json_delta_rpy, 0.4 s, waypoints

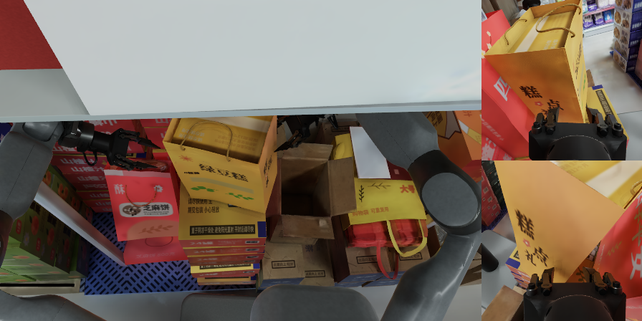R 573 -27 83, -14 55 -82, 88 45 15, 54. L 498 283 106, 6 -81 -58, -98 6 -18, 52. Camera 33 57 1077, 43 0 -90, 4 -100 2

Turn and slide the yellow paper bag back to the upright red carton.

{"right": {"position": {"x": 17.1, "y": 21.5, "z": 6.3}, "rotation": {"roll": 0.4, "pitch": -4.5, "yaw": 3.2}, "grip": 0.58}, "left": {"position": {"x": -0.1, "y": 0.1, "z": -0.6}, "rotation": {"roll": -0.1, "pitch": -0.2, "yaw": 0.2}, "grip": 0.58}}
